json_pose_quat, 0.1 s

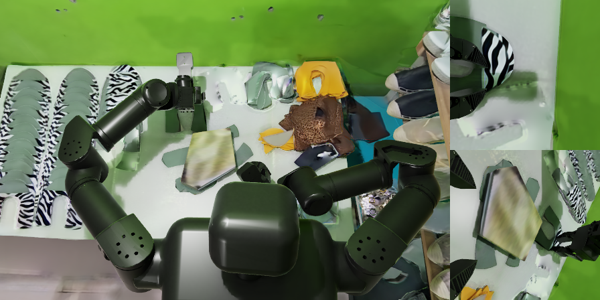R 273 18 91, 56 47 -68, 68 -74 5, 94. L 555 168 31, 36 -2 -93, 3 -100 3, 31. Camera -24 45 1207, 32 1 -95, 1 -100 0
{"right": {"position": [0.273, 0.018, 0.091], "rotation": [0.122, -0.851, -0.343, -0.378], "gripper": 0.094}, "left": {"position": [0.555, 0.168, 0.031], "rotation": [0.014, 0.983, 0.020, 0.184], "gripper": 0.031}}

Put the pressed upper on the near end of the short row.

{"right": {"position": [0.273, 0.018, 0.092]}, "left": {"position": [0.541, 0.157, 0.029], "rotation": [0.005, 0.990, 0.036, 0.135]}}
